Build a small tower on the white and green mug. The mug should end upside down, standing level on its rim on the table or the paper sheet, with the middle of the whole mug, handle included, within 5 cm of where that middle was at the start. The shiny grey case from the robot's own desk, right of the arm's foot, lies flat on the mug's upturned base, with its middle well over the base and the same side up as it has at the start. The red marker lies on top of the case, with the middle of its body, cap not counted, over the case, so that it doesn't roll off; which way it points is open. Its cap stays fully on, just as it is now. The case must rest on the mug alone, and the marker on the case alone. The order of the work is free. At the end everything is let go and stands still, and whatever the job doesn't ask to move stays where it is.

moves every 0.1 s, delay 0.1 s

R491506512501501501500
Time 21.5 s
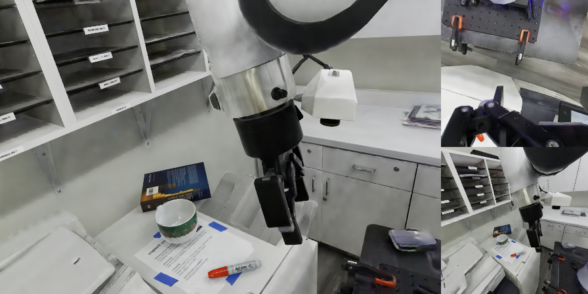C527 R518572327523596485467494406088e614477305

R482511523502503503500
R469520542503505504500
R460527558504507505500
R454531567504507505500
R450531571504507504500
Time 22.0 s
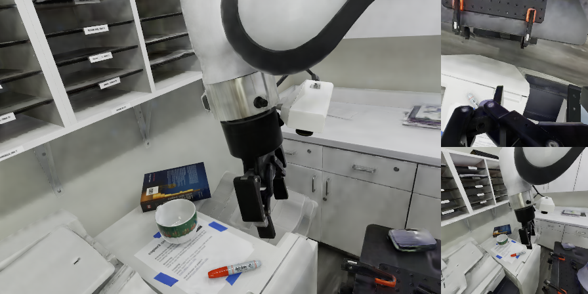C527 R509577337516598488462495408088e607475308

R448531571504506504500
R446531572504506504500
R446531572504506504500
R446531572504506504500
R446532572504506504493
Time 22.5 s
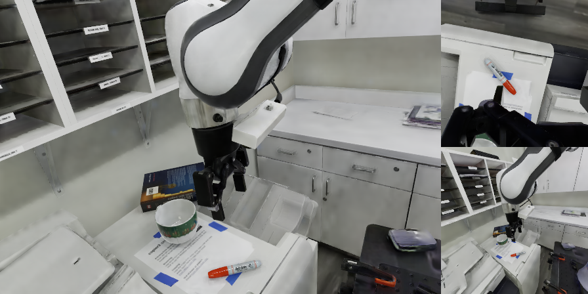C527 R492589361507599492453496412088e585471319

R446532572505506505493
R445533573505506505489
R446533573506506504495
R445533573506506504488
R445533573506507504493
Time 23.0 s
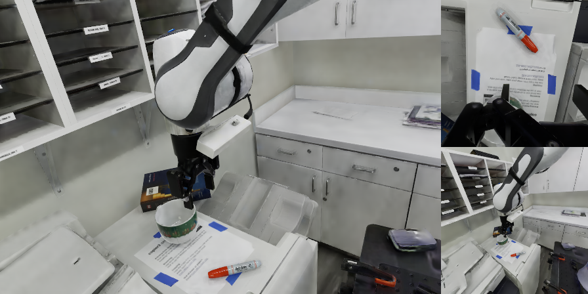C527 R473600385498600497445497417075e564476332

R444533574506508504486
R444533574507508504493
R443533574507508505486
R443534574507509505493
R450530565506508504487
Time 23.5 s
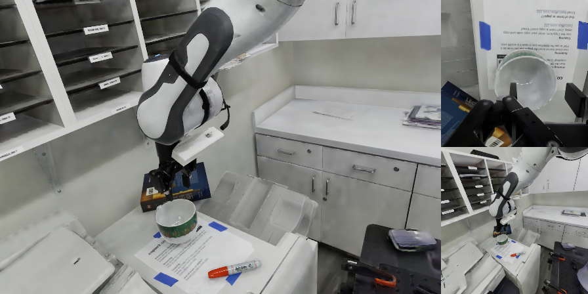C527 R455612409491599505438499421057e545488345

R456526557505507503493
R466518543504505503494
R474511533503504502500
R483505522502503501500
R490501514502503501500
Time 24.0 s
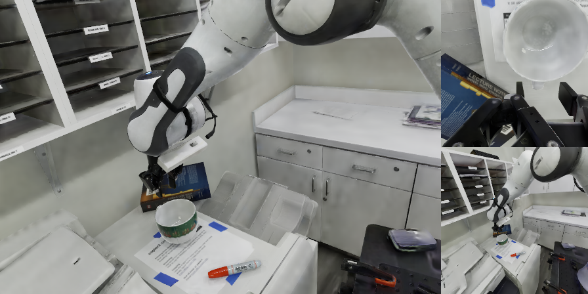C527 R443620424488599510434500425046e535501354

R494499509
R497498507
R498498506
R499499506
R499499505
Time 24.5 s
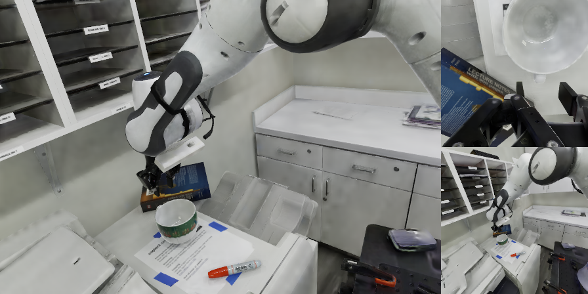C527 R441620426487598511433499426046e533503354

R500500504
hold
hold
hold
hold
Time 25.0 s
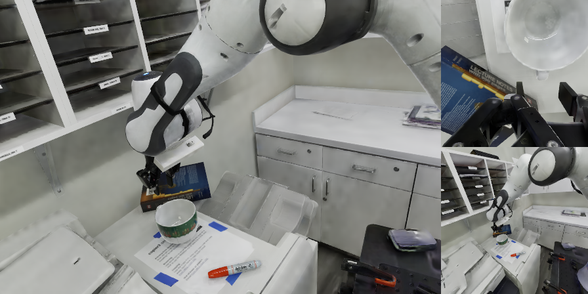C527 R440620428487598512432500427046e533503355

hold
R492510501
R483521504
R477536505
R473548505
R477553504
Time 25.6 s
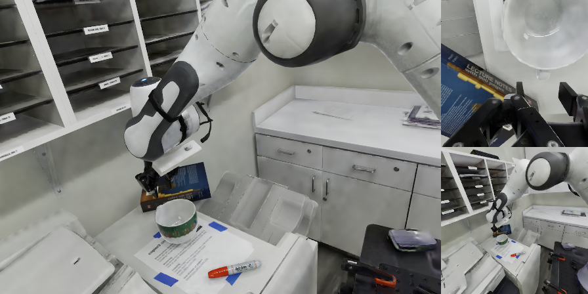C527 R438626429488598512432501427046e530508356

R481554503
R486544503
R488534502
R490522502
R491513501
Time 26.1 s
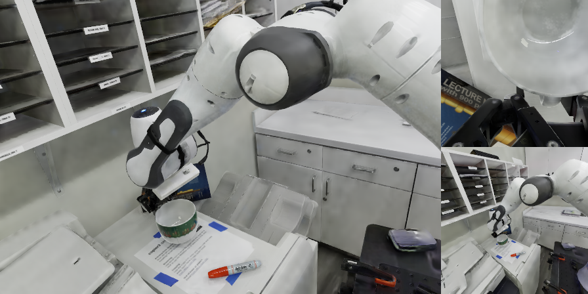C527 R435644430489599512432501427046e524521360

R492505500499500502460
R493501500499500502460
R503498498499507502460
R512497497499514501467
R526498497499526501477
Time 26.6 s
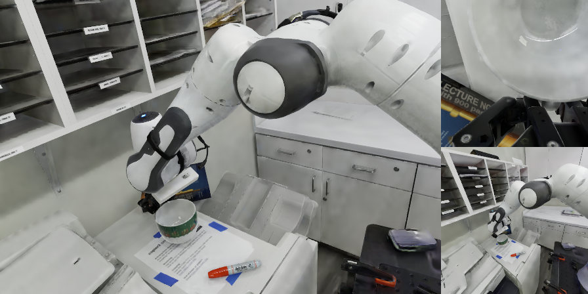C527 R434646431489599512430501429021e523524360

R539497496500535501482
R548497492500541500482
R554497487499543500482
R554498484498545500490
R553499483498545501490
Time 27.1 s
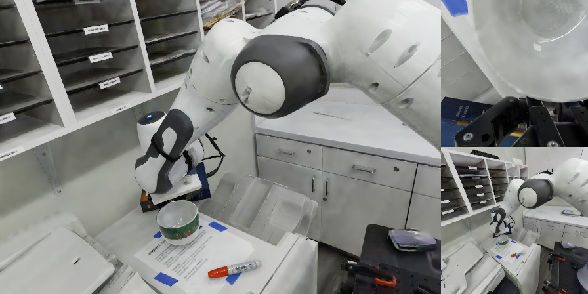C527 R444646434495598518406502466018e522520356

R549499483498544501490
R545500482498541501490
R539500481495536501490
R535500479492531502490
R528500477483524504516
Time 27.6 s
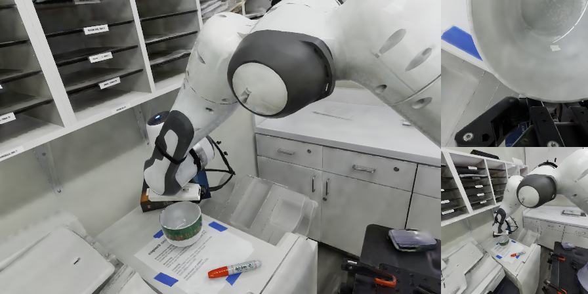C527 R457646433503598519401500516018e522516351

R524499476477519506516
R519497477472515509516
R513494481470511512508
R507491484470508514500
R503490486470507516500
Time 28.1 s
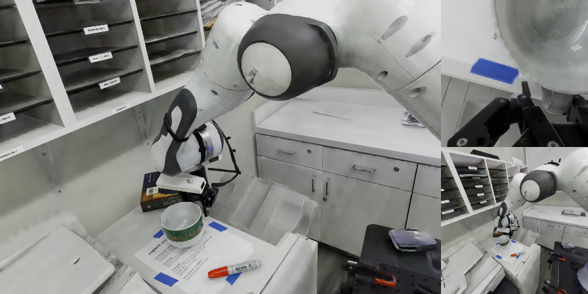C527 R465648429499600493408502540034e527514357

R499490486471506517500
R496491486471506518500
R494493488471505518500
R492496489472504519500
R491497491472504519500
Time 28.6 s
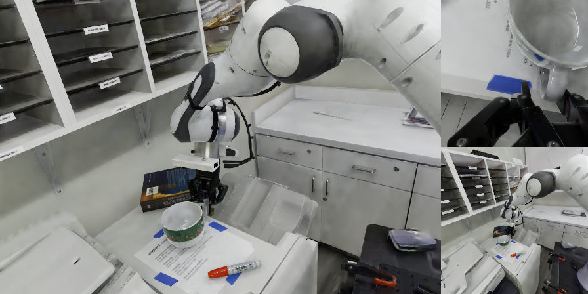C527 R468645425481590460412503548034e537517371

R490497492473504520500
R489497494473503521500
R488496496473503521500
R487496498476502520500
R487496500479502518500
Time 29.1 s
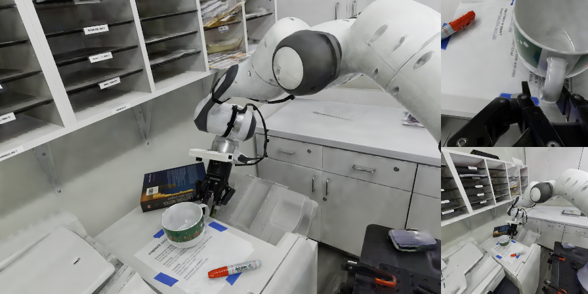C527 R469645422464566435415505552034e544529383

R487496501485501515500
R487495501489501513500
R487494501493500510500
R487493500496500508500
R488492501498500507500
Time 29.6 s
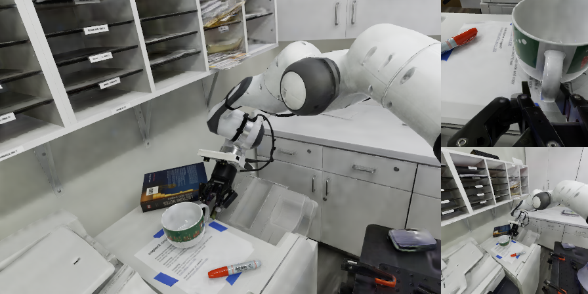C527 R469646422457551425415504552034e549541389

R489492500498501506500
R491492500498501506500
R494494500499501505500
R497497500499501503500
hold
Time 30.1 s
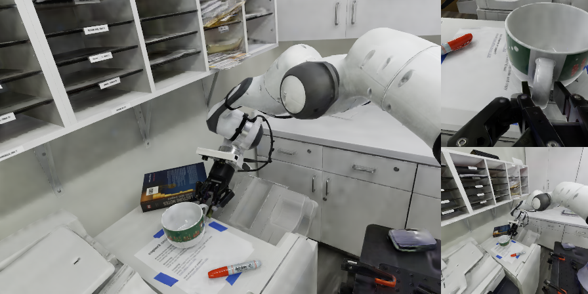C527 R466644422455548425415501552034e549543389

hold
hold
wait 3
R502500501500506500500
R504500502500512500500
R505501502500514499466
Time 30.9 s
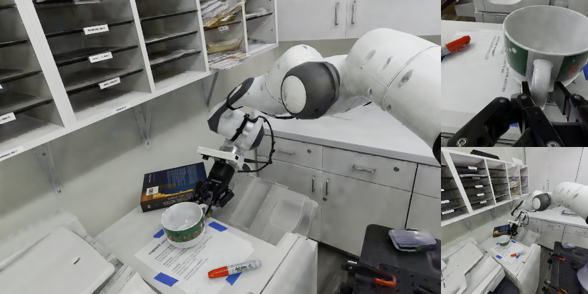C527 R465644423452546425416500554034e549543389

R508500499501513499466
R508497496501509498469
R506495495502506498479
R505494494502503498482
R504494495502502498482
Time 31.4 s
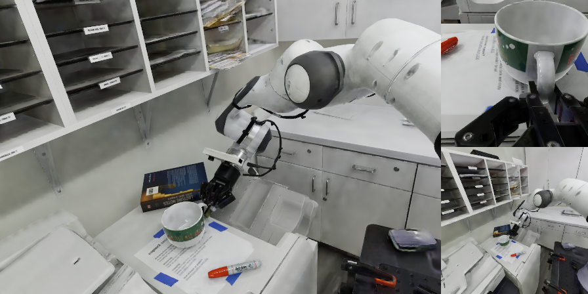C527 R466645424443545431423500564018e551539390

R504495495502502498482
R504495496
R504496495
R503497494
R502487494
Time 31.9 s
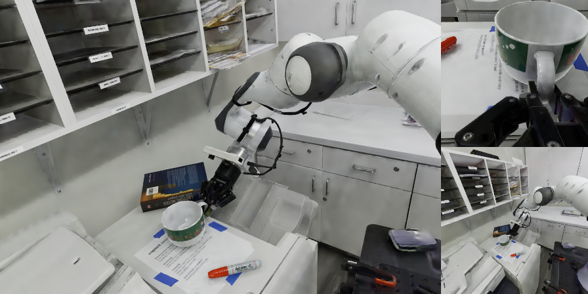C527 R467644424442548434424500565018e551534389

R501477495
R497472499506496506490
R493469501513492512490
R488471502522488519490
R484474502527486523490
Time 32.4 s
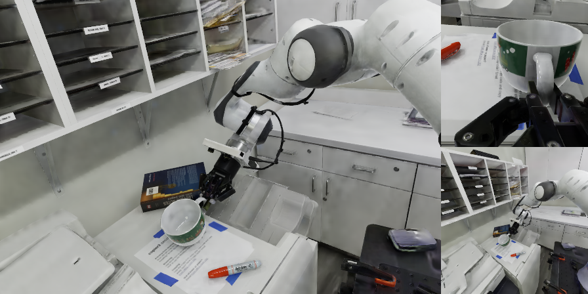C527 R466636424442549435422489561018e552527387

R482477500530485525490
R480478499531484526490
R479478498531484527490
R478477498532484527490
R478477497532484528490
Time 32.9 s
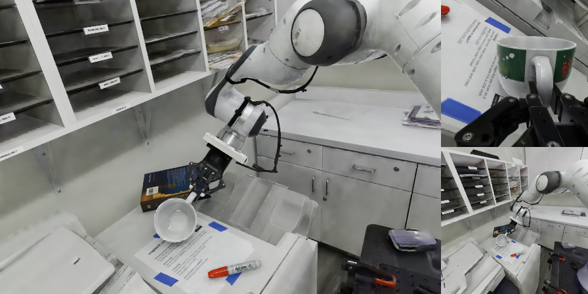C527 R459629424438555444423445532018e553518383

R478477497532484528490
R478478496532484528490
R477478496532484528490
R476479495532484528490
R476479495533484528490
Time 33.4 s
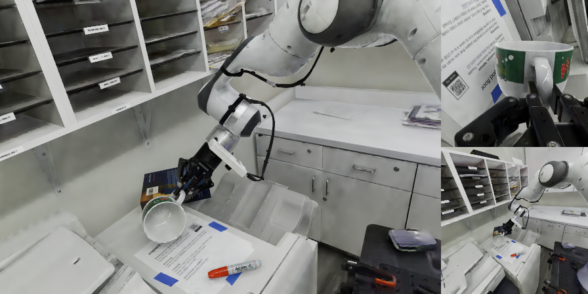C527 R450622421430554453445418487018e554511380

R475480494533484529490
R475481494533484529490
R474482494533484529490
R474483494533484529490
R473483495533485529490
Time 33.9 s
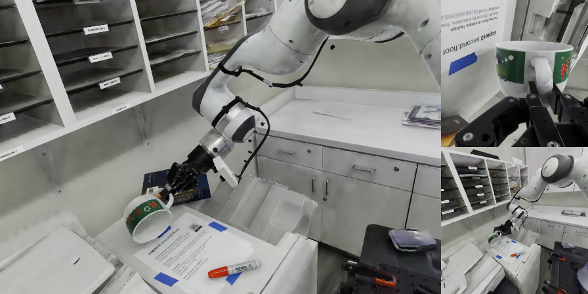C527 R442618414423548458482420443018e556508379

R472484495532485530490
R471486496532485530490
R470489496532484531490
R470492498530485530490
R470494500528487529490
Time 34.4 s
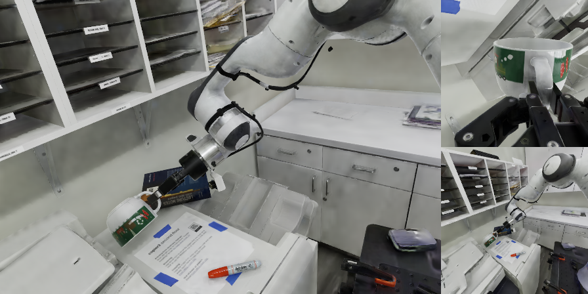C527 R435615407418539458520451415018e557509380

R470494504525488527490
R471494508523490526490
R473493512520491524490
R475493514517492523490
R492497523510495518490
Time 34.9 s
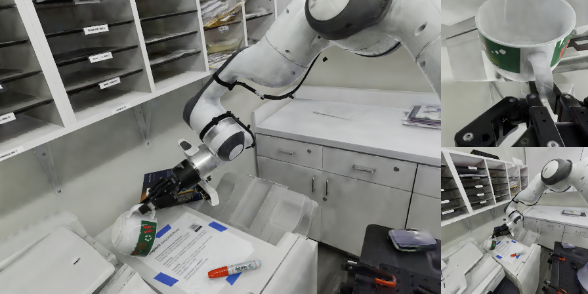C527 R430616401417533455543485411018e556513382

R509503532505498513490
R524507539501499510490
R533510542500499508490
R536512540500499505490
R535514536500499503490
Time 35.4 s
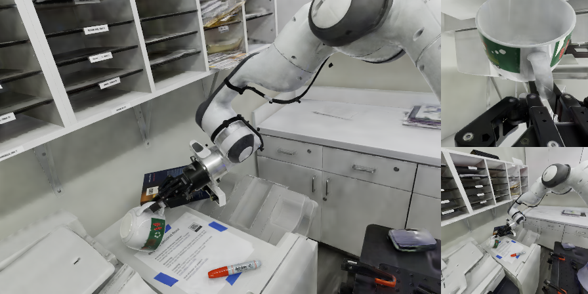C527 R437619407415529455546498411018e559517386

R531518531503498499490
R530525528505498494490
R530532526507498490490
R530536526508498488490
R529542525508498485490
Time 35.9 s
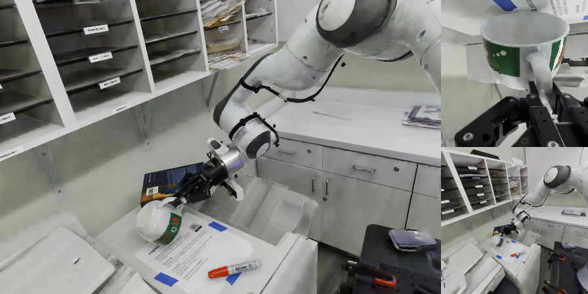C527 R449625415417533456546499411018e564518387

R527545524509499484490
R522544521508499484490
R517541518507499485490
R511535515506499487490
R508530513505499489490
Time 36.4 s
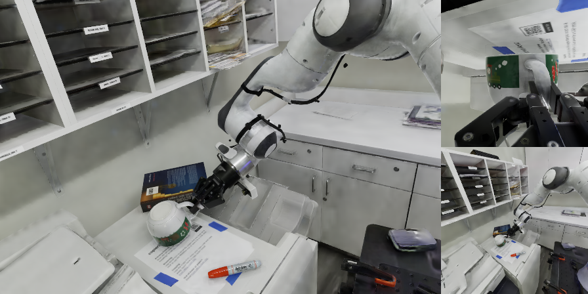C527 R459637421423549459547501412018e562518387

R505524512503499491490
R503521511502500493490
R501517510501500494490
R500514510501499495490
R499513509501499496490
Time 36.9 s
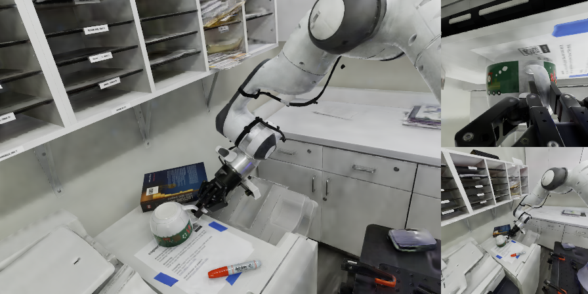C527 R461642422426555461547500412018e561518387

R499512509501499496490
R499511509501499497490
R499511509501499497490
R498510509
R497508509
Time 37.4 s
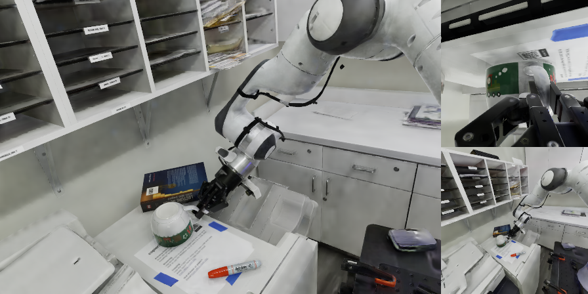C527 R461643422428557461547500412018e560518386

R497507508
R497505506
R498503504
R498501502
hold
